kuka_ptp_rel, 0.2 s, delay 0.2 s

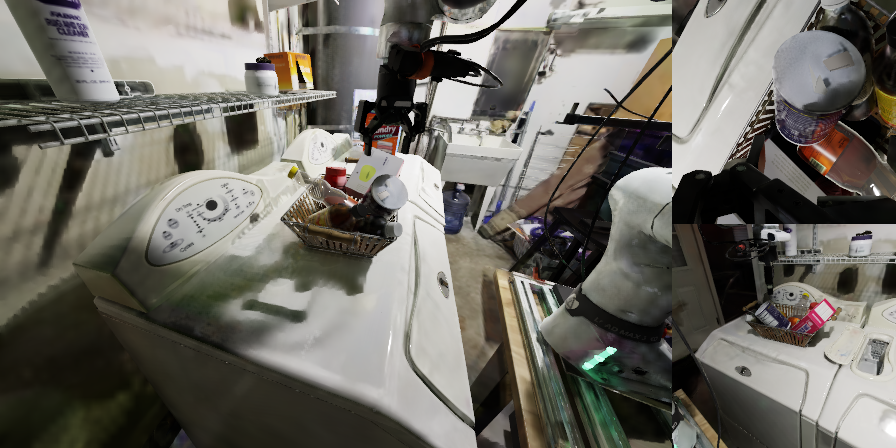R joints 14 -11 -11 -118 -2 107 51, 497 18 227, -1 2 -100, 73 68 0, 84. Camera 380 529 356, 35 -78 -52, -90 -43 5

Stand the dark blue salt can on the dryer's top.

PTP_REL {A1 0.33, A2 0.07, A3 -0.02, A4 -3.47, A5 0.33, A6 3.33, A7 0.42}
GRIP(84.2)
